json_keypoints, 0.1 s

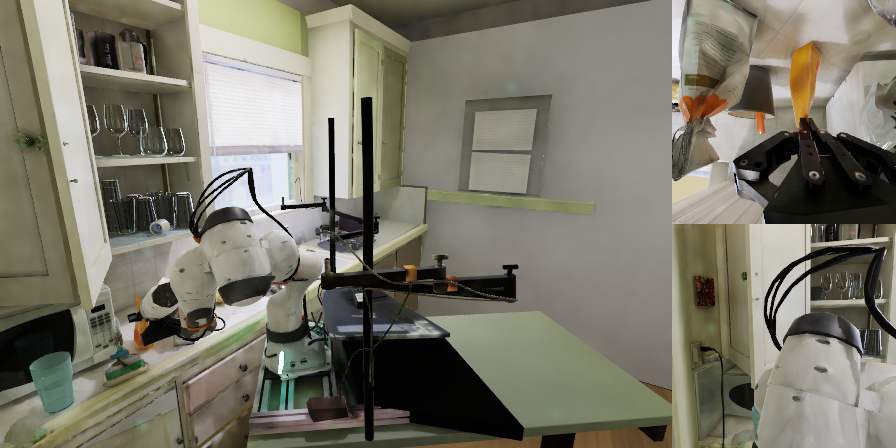R 479 -111 135, 52 -67 -53, 78 62 -2, 5. Camera -94 1001 715, -7 -97 -23, -100 8 0
{"arm": {"points": [416.5, -30.0, 198.1, 469.5, -118.2, 135.2, 488.9, -102.8, 134.8]}}

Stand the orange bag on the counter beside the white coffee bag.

{"arm": {"points": [415.0, -29.7, 192.6, 454.3, -127.2, 128.6, 497.6, -93.3, 127.2]}}
